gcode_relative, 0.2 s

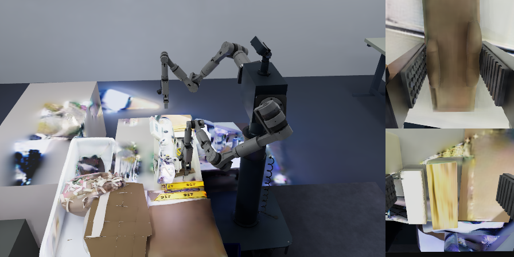R 460 -411 213, 2 -1 -100, 2 -100 1, 81. L 375 40 16, 8 2 -100, 23 -97 0, 42. Camera 495 1561 1365, -9 -82 -56, -99 11 0

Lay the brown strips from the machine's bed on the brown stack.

T2 G91 G1 X0.7 Y0.1 Z1.0 A0.0 B0.0 C0.0 S36.1
